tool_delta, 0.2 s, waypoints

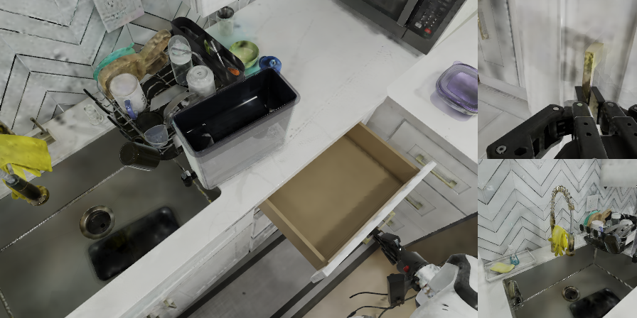R 433 1016 246, -40 48 78, -31 -87 38, 11. Camera 1118, 0 89 45, 100 0 0

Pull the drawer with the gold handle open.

R491478468502500499489
